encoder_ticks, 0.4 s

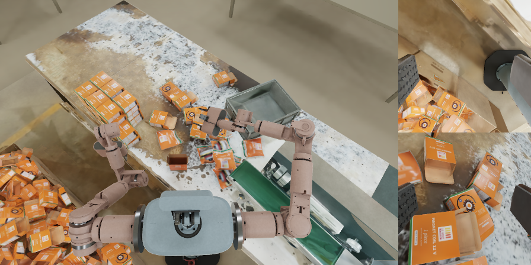R joints 11 77 -22 -78 70 24 10, 617 -55 250, 59 58 -56, 81 -39 44, 82. L joints -129 -107 83 -103 26 138 15, 427 421 102, 1 -1 -100, -1 -100 1, 82. Camera -104 -18 1376, 48 -3 -88, -3 -100 2
2173,2928,1803,1166,2839,2315,2162,82,585,835,2997,875,2343,3619,2220,82

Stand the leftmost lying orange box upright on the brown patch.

2215,2983,1602,1208,2918,2061,2114,82,585,835,2997,875,2343,3619,2220,82
